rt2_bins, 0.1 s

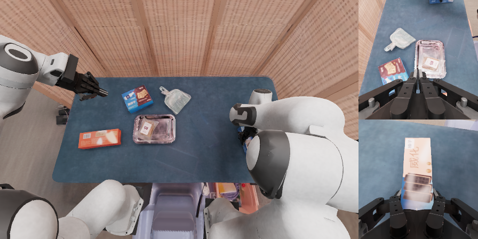R 378 -386 29, -51 -15 -85, -28 96 0, 48. L 442 348 325, 9 -56 -82, -99 -17 0, 1. Camera 167 -15 861, 34 5 -94, 12 -99 0

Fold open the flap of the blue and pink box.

0 128 128 140 128 128 128 111 128 128 128 128 128 128 254
